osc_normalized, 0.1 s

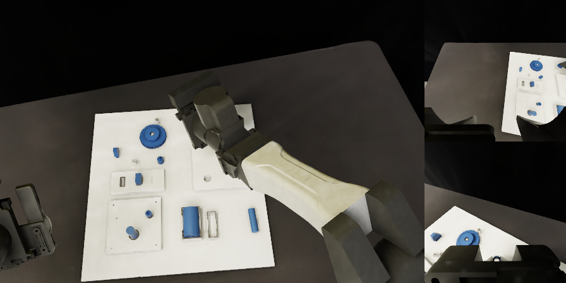R 529 -51 67, 79 29 -53, 35 -94 0, 13. L 336 252 210, 71 1 -70, -1 -100 -2, 74. Camera 146 -1 754, 44 -11 -89, -25 -97 -1

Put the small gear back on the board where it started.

[0.001, 0.000, -0.018, 0.000, 0.000, 0.000, 1.00, 0.000, 0.000, 0.000, 0.000, 0.000, 0.000, -1.00]
